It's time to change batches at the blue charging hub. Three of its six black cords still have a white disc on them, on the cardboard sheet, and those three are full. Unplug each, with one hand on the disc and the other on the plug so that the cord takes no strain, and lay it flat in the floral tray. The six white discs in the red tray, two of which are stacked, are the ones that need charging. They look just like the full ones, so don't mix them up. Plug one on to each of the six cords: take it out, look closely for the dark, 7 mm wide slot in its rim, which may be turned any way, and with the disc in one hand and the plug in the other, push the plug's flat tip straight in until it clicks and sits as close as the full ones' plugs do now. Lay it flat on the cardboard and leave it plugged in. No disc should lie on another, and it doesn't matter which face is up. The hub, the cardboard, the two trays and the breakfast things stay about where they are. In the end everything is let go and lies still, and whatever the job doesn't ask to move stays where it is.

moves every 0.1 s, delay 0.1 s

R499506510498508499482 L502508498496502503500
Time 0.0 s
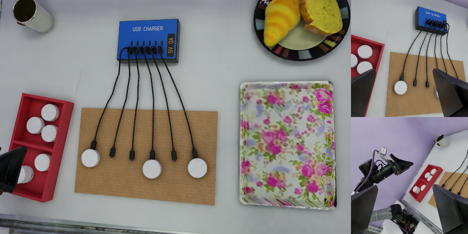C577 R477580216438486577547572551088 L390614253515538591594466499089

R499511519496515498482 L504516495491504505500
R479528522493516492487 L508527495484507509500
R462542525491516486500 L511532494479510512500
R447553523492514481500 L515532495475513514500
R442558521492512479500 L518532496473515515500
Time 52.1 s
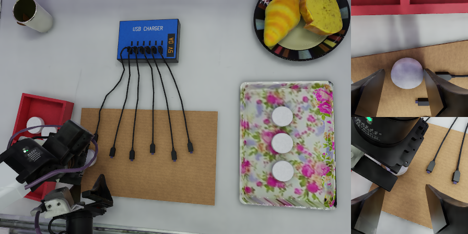C577 R410660233475538589596499528065 L398672244459591506520502598060

L503479503505506495500
L507476511505520493500
L511474516505533491500
L514481522502551492500
L517489528501564492500
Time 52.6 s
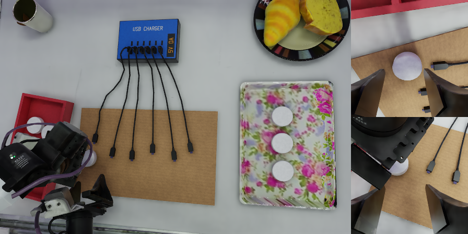C577 R410660233475538589596499528065 L399667246465592515541501591060

R501501503500502500500 L518494529499572493500
R502503506500504500500 L520494529498575492500
R498505511500506499500 L521493529498575492500
R495506515500508499500 L522492529499573492500
R492506519500510499500 L522492530499566492500
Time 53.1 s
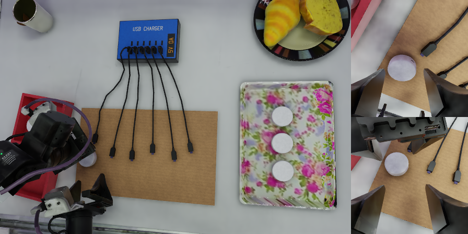C577 R408662235477538590597498525065 L400668250485596523593506536060

R493507520500510499500 L523492532500560492500
R492506520500510500500 L522492532502549492500
R492506519500510500500 L520492530504540492500
R491503517500508501500 L518492527505527492500
R491500514500506501500 L517491527507516492500
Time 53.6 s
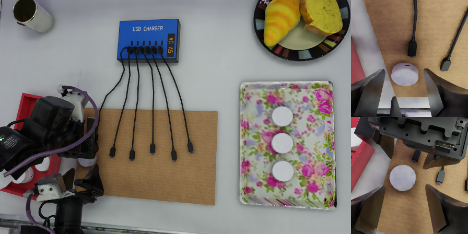C577 R402664242486537592599500516065 L403669255499598518598505483060

R497500509500504500500 L516491524507509492500
R501499505 L515490521507506492500
R504499503 L515490521507504492500
R504500503 L514490520507504492500
R503499503 L514491520507503492500
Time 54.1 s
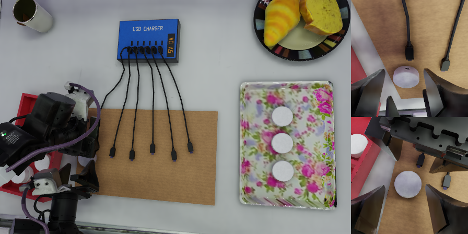C577 R401664243487537592599500514065 L404669256500598518597504478060

R503499503 L514491519507503492500
R503499503 L513492518507503493500
R502500502 L510494514506502495500
R501500501 L506496508504501497500
L503497504
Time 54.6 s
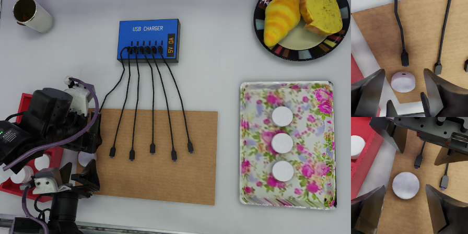C577 R402664244489537592599500512065 L407667260506597523597500475060

L501498501
hold
hold
L499498499
L499498499
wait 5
R497501502500499501500 L500501500500500500483
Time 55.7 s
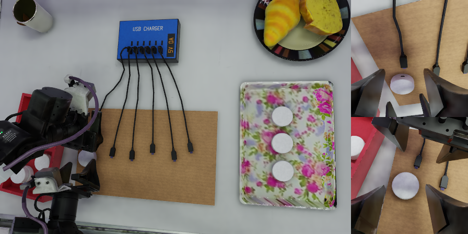C577 R402664244489537592599500512065 L407667261507597524597499475060

R495503504500498501500 L500503501500500500483
R494508507 L500508502499500500487
R494512508 L500511502498500501500
R495512508500497500500 L499513502
R496511506499497499500 L499516502497500501500
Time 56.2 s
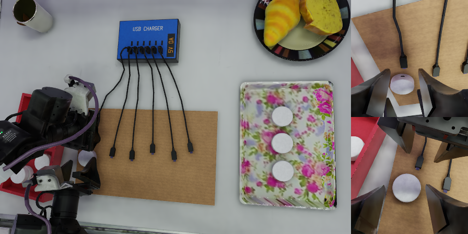C577 R401667246490537592599500511065 L408667261507597524597499475043

R497509504499497499500 L499518502497500501500
R498510503498497499500 L499520501496500502500
R498512502498497499500 L498519501496500502500
R499512502498497499500 L498518500496500502500
R500512501498497498500 L498517500496500502500
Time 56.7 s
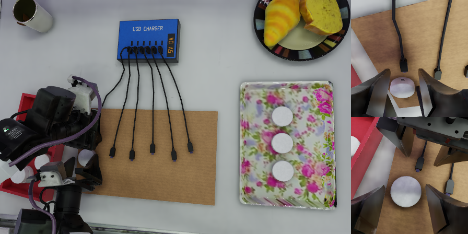C577 R401669248490536593599500511065 L407670261506597522597500476043

R500510500498497498500 L499514500497500501500
R500509499498497498500 L499512501
R500508499498497498500 L499510501
R500507499498497499500 L499510501
R500507499498497499500 L499510501
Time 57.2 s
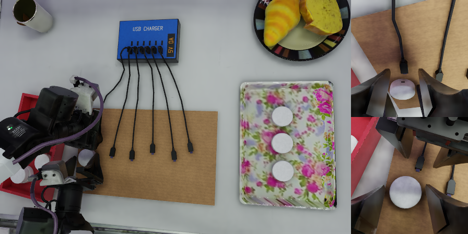C577 R401670248490536593599499511065 L407671261505598521597500476043

R500506499498498499500 L499510501
R501506499 L499509501
R501504499 L499506501
R502503499 L500502501
R502502500
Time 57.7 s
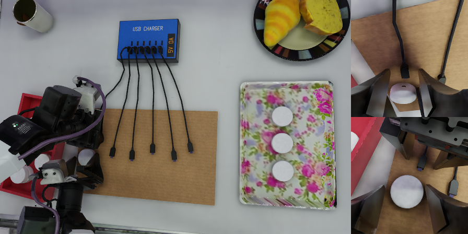C577 R400671248488538592599499513065 L407674261504598519597500476043

R502501500
hold
hold
R500500500500500500470 L500500500500500500460
R501500500500500499470 L500500499500500500460
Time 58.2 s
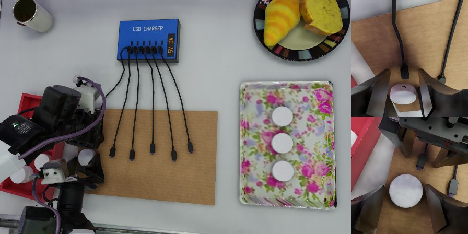C577 R401671248488538592599499514057 L407674261505598520597500476030

R501500500500500500479 L500500499500500500470
R500500500500500500488 L500500499500500500489
R500500500500500500488 L500500499500500500489
R500500500500500500488 L500500499500500500489
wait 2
R493495501500495501490 L498498501500499501490
R486491502501491502490 L497496501499498501490
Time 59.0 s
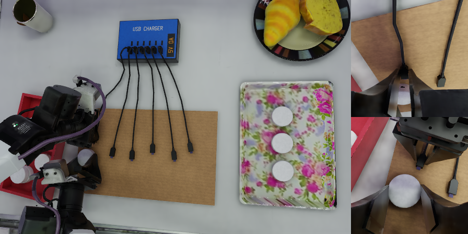C577 R401671248488538592599498514049 L407674261505598520597500476012

R485490502501490503490 L497496501
R488489505501486503490 L495496505499496501490
R493489507501482503490 L492498507499494501490
R495489506500485503490 L492500504498494501490
R498492506500490502490 L494502500498496501490
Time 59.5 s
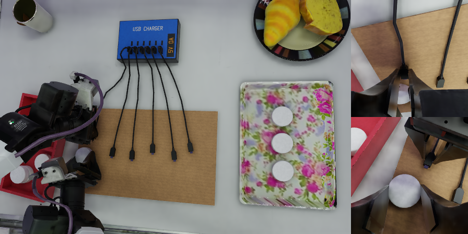C577 R399671249475537590596499527049 L406672265505597522597500478012

R499494504499495501490 L497502495498497501490
R501496500499498500490 L499502494498498501490
R504498499 L499502493498498501490
R506500499498500499490 L499502493498498501490
R507500499 L499502492498498501490
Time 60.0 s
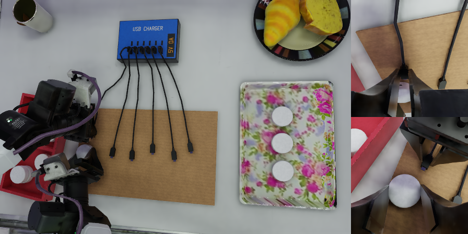C577 R399671251473536589596499529049 L406672265505597522598500478012

R508501500498501498490 L498502490497498501490
R508501500498501498490 L498502491497498501490
R508501499498500498490 L497502491497498501490
R508501499498500498490 L498502491497498501490
R508501499498500498490 L498502491497498501490
R507501500498500498490 L498502491498498501490
R506501499498500498490 L498502491498498501490
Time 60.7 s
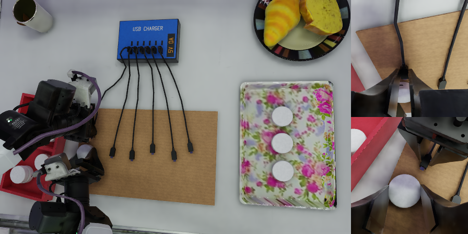C577 R400671251473536589596499529049 L406672265505597522598500478012

R504501499 L498502491497498501490
R502501499 L498501492
L498500495
L499500496
L499500498
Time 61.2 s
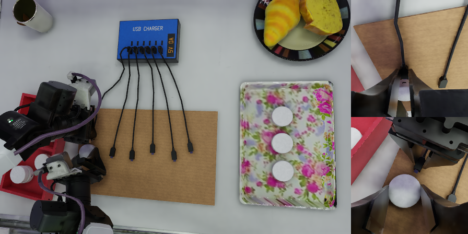C577 R401671251474538589596499529049 L405673263504598519598500480012

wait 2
L500498501
L500498501
L500498501
L500498501
L500498501
hold
L500498501
L499498500
L498498500
L497498499
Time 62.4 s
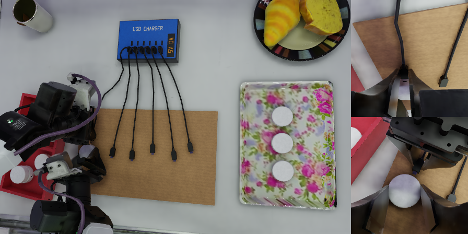C577 R401671251474538589596499529049 L405672263504598519598500481012

L497500497
L497501496
L498502495
L499502497
L499502498
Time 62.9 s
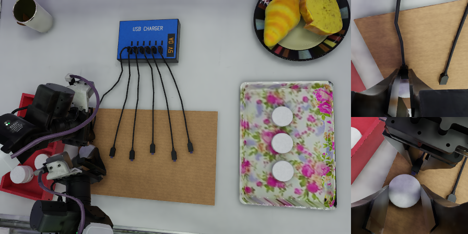C577 R401671251474538589596499529049 L405672261504598519598500481012

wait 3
L500502499
L500503499
L500504499499499501490
L500503499
L500503499
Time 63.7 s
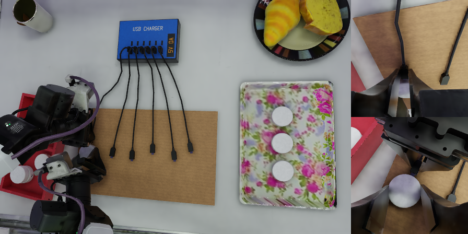C577 R401671251474538589596499529049 L404672261504598519598500481012

L500503499
L500503499
L500503498
L500503498
L500503499
L500503498
L500503498
L500502499
L500502499
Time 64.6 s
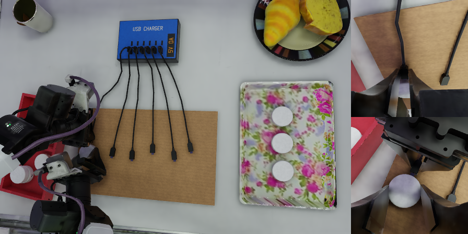C577 R401671251474538589596499529049 L404673261503598519598501481012

L500502499
L500502499
L500502499
L500502499
L500502499
L501501499
L501500500500501499490
L501499499
L501499498
L500499495499501500490
L499500493498501500490
R501499502500501500490 L498501489497501500490
R503498504500502500490 L497502486496501500490
R504498506501503500490 L497502485495501501490
R505497508501503500490 L496502483495501501490
R505497509501503500490 L496502484495501501490
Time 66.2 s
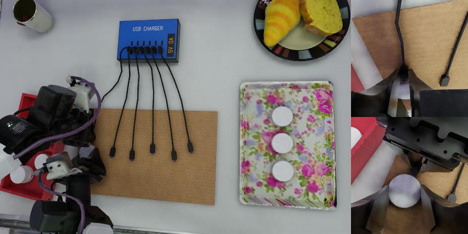C577 R401671251474538589596499529049 L405673261503598520598501481012

R505497509501503500490 L497502485495501501490
R505497509501503500490 L497501487496501501490
R505497509501503500490 L497500489497501501490
R503498505500502500490 L497498494499500500490
R501498503 L498497498500500499490
R500498501500501500490 L499496501501500499490
R498499499500500500490 L499495502502500499490
R497499496 L500494503
